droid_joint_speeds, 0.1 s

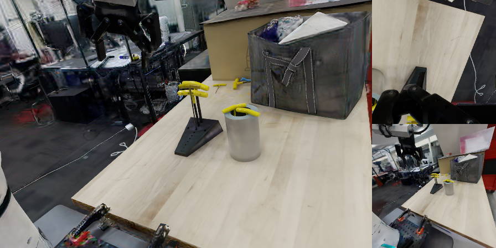R joints 2 -46 -21 -151 7 108 -30, 320 -45 403, 10 34 -93, -24 92 31, 88. Camera -35 -409 505, 72 51 -47, 47 -86 -20

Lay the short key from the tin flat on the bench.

[-0.02, 0.56, 0.14, 0.17, -0.20, 0.39, 0.18, 0.00]
